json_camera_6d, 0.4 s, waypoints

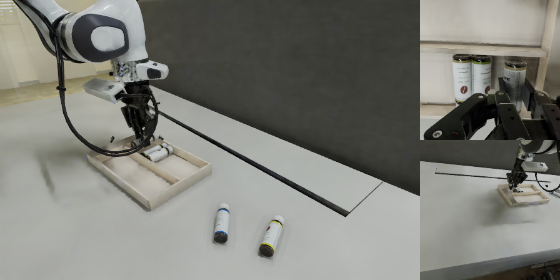R -184 1 710, 3 89 45, -73 -29 62, 24. Camera 356, -2 -89 -45
{"arm": {"position": [-0.184, 0.001, 0.710], "rotation": [-0.684, 0.347, -0.642, -0.729, -0.287, 0.621], "gripper": 0.024}}

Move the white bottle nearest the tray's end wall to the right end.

{"arm": {"position": [-0.175, -0.021, 0.676], "rotation": [-0.766, 0.305, -0.566, -0.642, -0.329, 0.692], "gripper": 0.000}}
